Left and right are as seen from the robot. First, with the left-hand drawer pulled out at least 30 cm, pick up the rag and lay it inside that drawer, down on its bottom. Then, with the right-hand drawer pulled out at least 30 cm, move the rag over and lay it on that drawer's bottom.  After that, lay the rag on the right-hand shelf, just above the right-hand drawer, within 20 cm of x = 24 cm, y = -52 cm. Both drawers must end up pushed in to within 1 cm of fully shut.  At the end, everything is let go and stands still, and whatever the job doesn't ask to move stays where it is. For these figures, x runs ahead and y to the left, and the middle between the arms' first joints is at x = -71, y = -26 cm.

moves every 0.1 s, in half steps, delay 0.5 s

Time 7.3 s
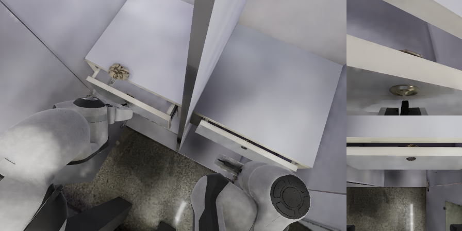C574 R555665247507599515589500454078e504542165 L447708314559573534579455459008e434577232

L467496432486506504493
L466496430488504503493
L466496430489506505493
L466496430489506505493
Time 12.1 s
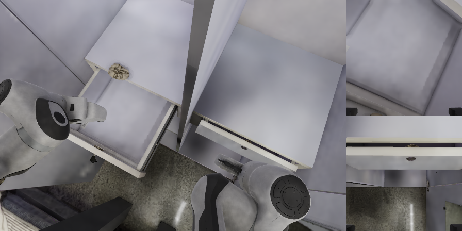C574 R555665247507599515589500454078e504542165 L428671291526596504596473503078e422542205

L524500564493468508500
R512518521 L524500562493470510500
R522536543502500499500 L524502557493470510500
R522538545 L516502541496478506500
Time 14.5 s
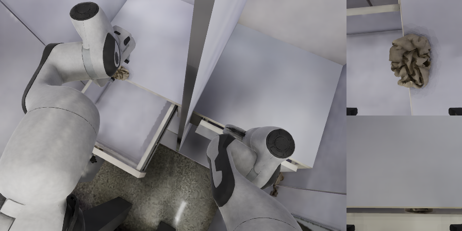C574 R570693275509598518589501455078e517573188 L450670340502600501554498584078e442578226

R501506502 L500502509
L498502505
L496502502
L496502502
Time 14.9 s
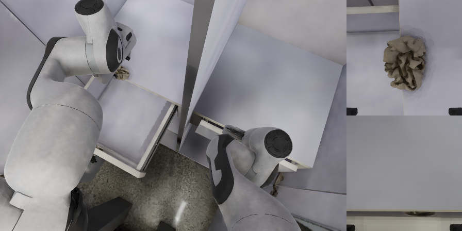C574 R570695276509598518589501455078e518574189 L451671342501600501549499587078e441581228

L496502502
L496502502
hold
hold
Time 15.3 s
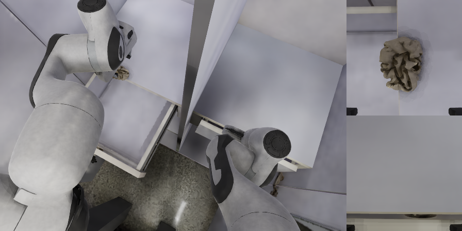C574 R570696276509598518589501455078e518575189 L451671344500600501548500588078e441583229

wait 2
R500506500 L479520507500496500500
R500512500 L460538514500492500500
R500516500 L451556518499492498500
R501514502 L462556517499494498500
R501510502 L484554509
R501508502 L497556503
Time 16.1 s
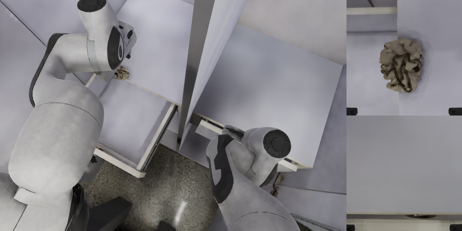C574 R570696276509598518589501455078e518576190 L450671344499600500547500588078e440584231

R501508502 L504548500
R501508502 L501536502
R500508500 L499520503
R500510500 L499512503
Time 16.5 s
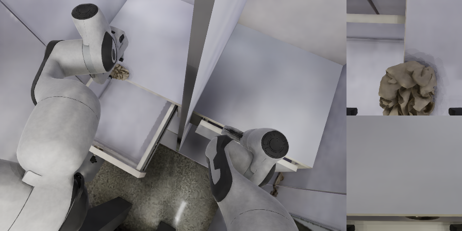C574 R570698276509598518589500455078e519577190 L442682347499600499543501590078e438589234

R500510500 L501506502502500499460
R500510500 L501504502502500499460
R500510500 L502502499502500499460
R500510500 L502502499500500500460
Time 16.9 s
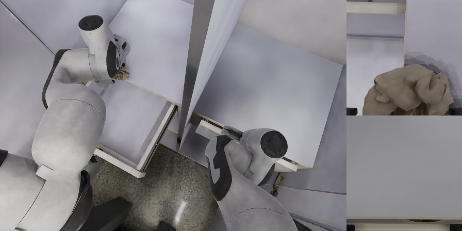C574 R570699276509598518589500454078e519578190 L441691347499600499542501591078e438594236

R500510500 L500500500500500500460
R499510498 L500498500500500500460
R499510498 L500484500
R499510498 L500468500
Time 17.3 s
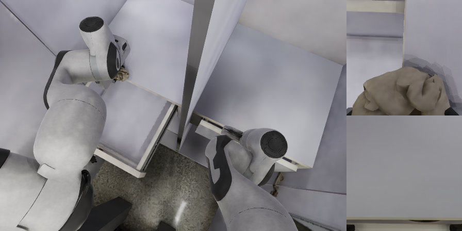C574 R570699276509598518589500455078e519578190 L442692347499600500542501591061e437595236

R499510498 L501472497e497476497
R499510498 L496480491e498474495
R499510498 L492488488
R499510498 L492484488
